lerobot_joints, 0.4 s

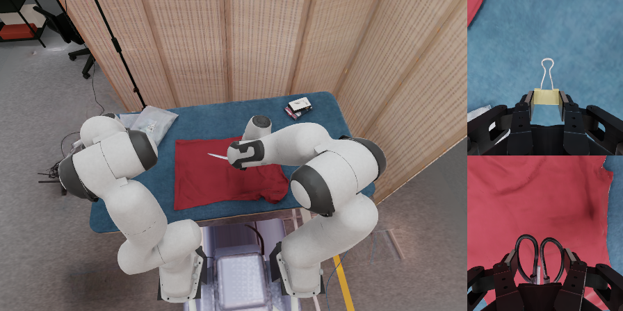R joints 18 1 8 -149 19 155 67, 412 -32 133, 4 18 -98, -98 21 0, 55. L joints 19 13 8 -135 -3 148 122, 450 491 102, 0 0 -100, -69 73 1, 29. Camera -161 23 1167, 51 -1 -86, -3 -100 -1
{"right_j1.pos": 18.5, "right_j2.pos": 1.1, "right_j3.pos": 8.3, "right_j4.pos": -148.8, "right_j5.pos": 18.9, "right_j6.pos": 155.2, "right_j7.pos": 67.1, "right_grip.pos": 64, "left_j1.pos": 19.2, "left_j2.pos": 13.3, "left_j3.pos": 8.4, "left_j4.pos": -135.3, "left_j5.pos": -3.3, "left_j6.pos": 148.3, "left_j7.pos": 121.9, "left_grip.pos": 35}

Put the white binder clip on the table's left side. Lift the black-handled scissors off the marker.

{"right_j1.pos": 19.6, "right_j2.pos": 2.2, "right_j3.pos": 9.4, "right_j4.pos": -147.1, "right_j5.pos": 17.4, "right_j6.pos": 154.9, "right_j7.pos": 69.9, "right_grip.pos": 18, "left_j1.pos": 24.3, "left_j2.pos": 18.0, "left_j3.pos": 9.5, "left_j4.pos": -129.1, "left_j5.pos": -5.5, "left_j6.pos": 146.4, "left_j7.pos": 127.9, "left_grip.pos": 0}
